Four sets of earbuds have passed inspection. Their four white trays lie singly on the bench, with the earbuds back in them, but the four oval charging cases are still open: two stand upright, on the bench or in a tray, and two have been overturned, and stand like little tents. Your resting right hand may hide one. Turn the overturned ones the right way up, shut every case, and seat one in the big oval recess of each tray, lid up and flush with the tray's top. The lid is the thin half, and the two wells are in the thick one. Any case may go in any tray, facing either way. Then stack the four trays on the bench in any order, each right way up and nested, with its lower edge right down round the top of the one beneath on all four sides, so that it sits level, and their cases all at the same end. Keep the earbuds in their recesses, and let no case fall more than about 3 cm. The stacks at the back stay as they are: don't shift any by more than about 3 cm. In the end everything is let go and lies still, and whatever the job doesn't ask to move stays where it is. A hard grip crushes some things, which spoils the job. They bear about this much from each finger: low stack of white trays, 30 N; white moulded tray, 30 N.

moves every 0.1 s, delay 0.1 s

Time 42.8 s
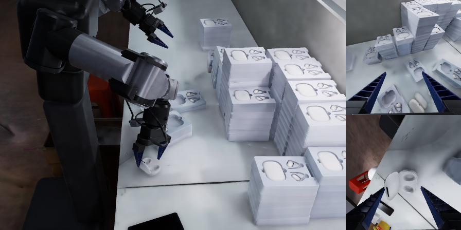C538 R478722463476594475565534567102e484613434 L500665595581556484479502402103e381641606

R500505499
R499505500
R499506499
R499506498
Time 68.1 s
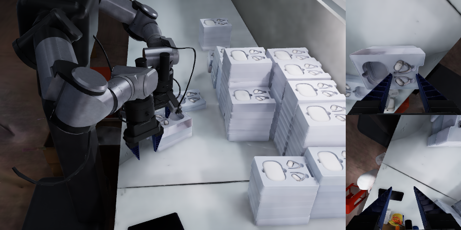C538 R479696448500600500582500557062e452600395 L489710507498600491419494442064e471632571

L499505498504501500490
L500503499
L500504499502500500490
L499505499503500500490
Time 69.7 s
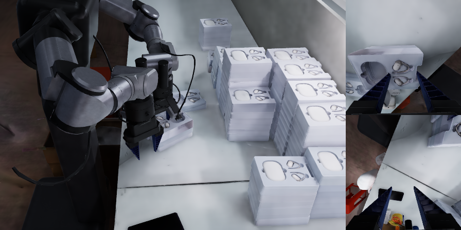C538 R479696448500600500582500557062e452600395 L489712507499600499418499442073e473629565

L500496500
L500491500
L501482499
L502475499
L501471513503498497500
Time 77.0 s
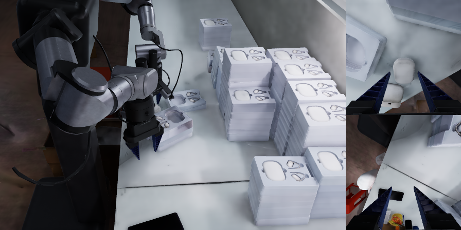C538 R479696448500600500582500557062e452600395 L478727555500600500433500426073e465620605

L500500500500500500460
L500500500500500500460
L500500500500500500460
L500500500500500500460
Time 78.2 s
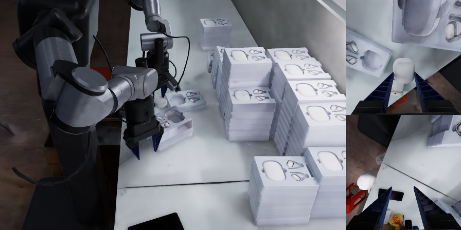C538 R479696448500600500582500557062e452600395 L487710546501600498429500430057e470612601

L516479484499503498490
L506493494
hold
hold
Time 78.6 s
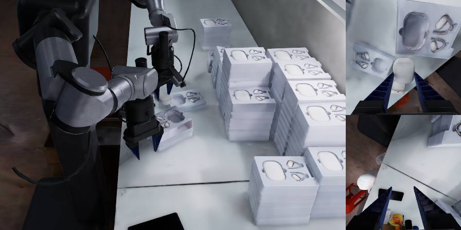C538 R479696448500600500582500557062e452600395 L492703541504600497427500432057e473608597

hold
L504500493e503501494
L516500477499503499490e508504481
L528498457497506497490e513507466
L531496446496507497490e514507457
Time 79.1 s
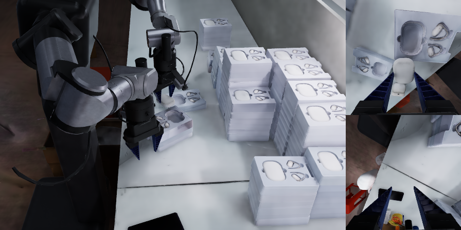C538 R479696448500600500582500557062e452600395 L496703534504600496424500435057e475609592

L525495449497507498490e511506458
L517496465498504498490e506503471
L508498486e502501488
L502500497
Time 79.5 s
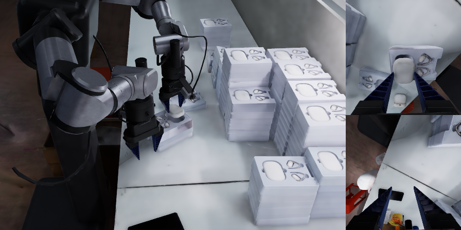C538 R479696448500600500582500557062e452600395 L504702518506599492419500441057e479611579

hold
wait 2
L500502499
L500504500
L500505501
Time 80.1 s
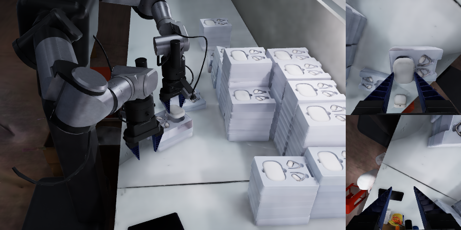C538 R479696448500600500582500557062e452600395 L504702517507599492419500441057e479612578

L499506501
L499507501
L499507501
L499505502
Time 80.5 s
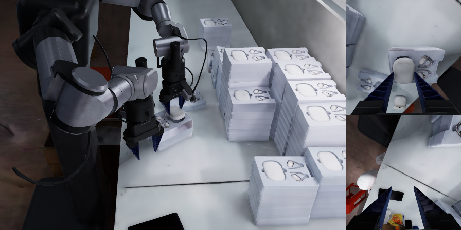C538 R479696448500600500582500557062e452600395 L504704517507599491419500441057e479613578

L499505501
L499506501
L499507501
L499506501
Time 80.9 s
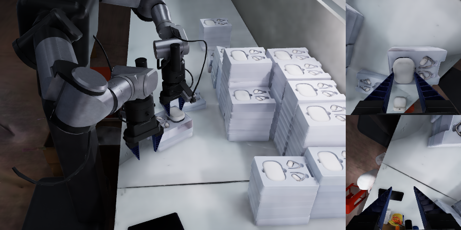C538 R479696448500600500582500557062e452600395 L504706517507599491419500441057e479614578

L500506501
L499504502
L497503504
L497502504
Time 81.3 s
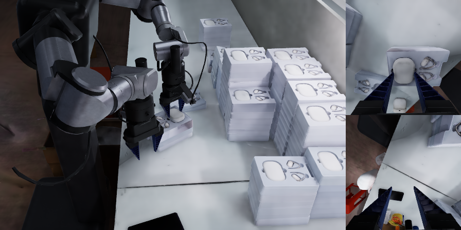C538 R479696448500600500582500557062e452600395 L504708517507599491419500441057e478615578

L499503504
L499505502
L499505502
L499505502
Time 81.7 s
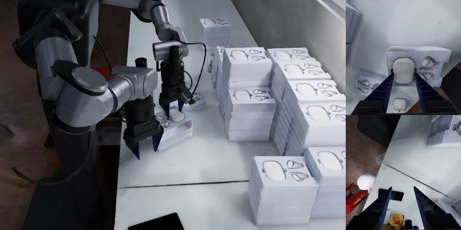C538 R479696448500600500582500557062e452600395 L503709518507599491419500441057e478615578

L499506502
L499507502502501502490
L499507501505501504490
L500504501504500503490
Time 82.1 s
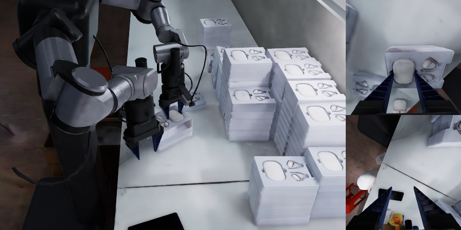C538 R479696448500600500582500557062e452600395 L503711518505600493419500441057e478616577

L501503501504500503490
L501505502506500504490
L501504501504499502490
L500500500500500500490
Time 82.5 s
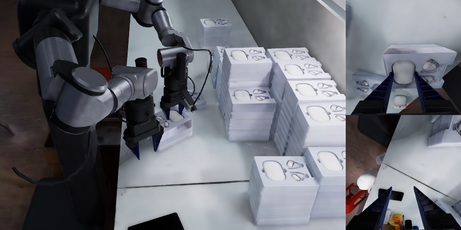C538 R479696448500600500582500557062e452600395 L503711518500600499419499442057e479617570

L500500500500500500490
hold
hold
hold
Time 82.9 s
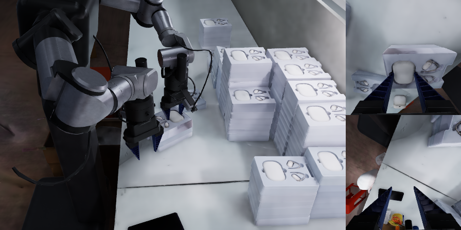C538 R479696448500600500582500557062e452600395 L504711517500600499419500441057e479617570

hold
L500500501500500500514
L500500501500500500506
L500500501500500500505
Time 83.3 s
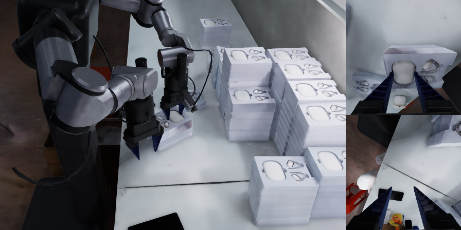C538 R479696448500600500582500557062e452600395 L504711517500600499419500441059e479617570

hold
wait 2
L500496500
L500492500
L500484500
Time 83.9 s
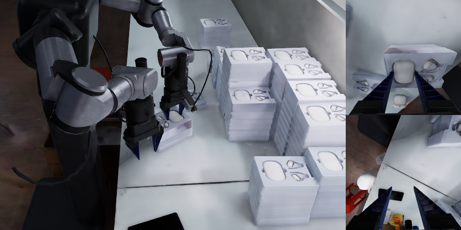C538 R479696448500600500582500557062e452600395 L503711518500600499419499441061e479616570

L501478500
L498476506498494501500
L495477513497487501500
L494478517497485502500
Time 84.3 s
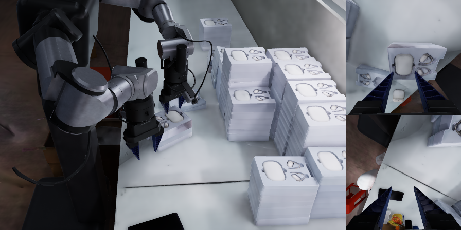C538 R479696448500600500582500557062e452600395 L503703520499600498423498436062e480612574

L492478515496486502500
L496486509497492501500
L498495502
L499499498
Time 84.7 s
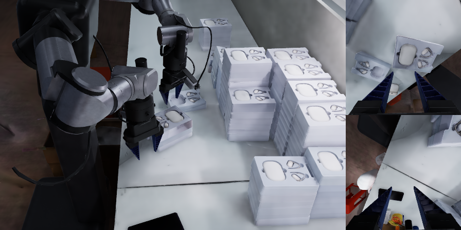C538 R479696448500600500582500557062e452600395 L501696525498600494434494425062e479609584

hold
hold
L499501502500498500500e499502503
L496507509499493501500e495507512
L492514520498485502500e488514524
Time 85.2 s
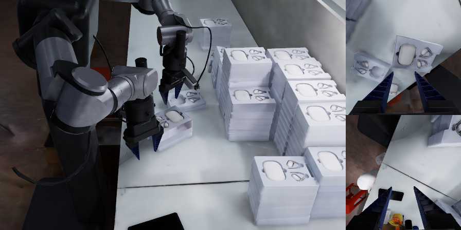C538 R479696448500600500582500557062e452600395 L500697525497600494436493424062e478610586

L487520530497478502500e481519536
L481524538497473503500e473522543
L475526545498469504500e465522547
L470526551500466503500e457519548
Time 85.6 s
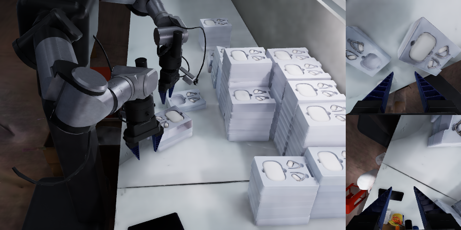C538 R479696448500600500582500557062e452600395 L495705539497599490465489407062e469617599

L466524555501466502500e451513548
L461520557502467502500e448507544
L459516557504468502500e448500539
L459511552505471502500e452494532
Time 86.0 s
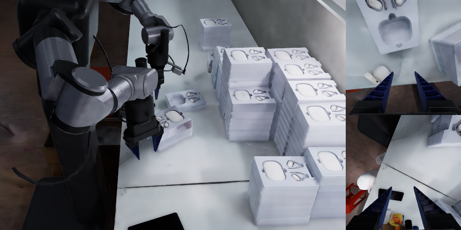C538 R479696448500600500582500557062e452600395 L481714562499600492515492401062e450621618

L462506545505476501500e458490526
L468502537505481500500e465488520
L475500527504486500500e474489514
L485499515502492500500e485492508
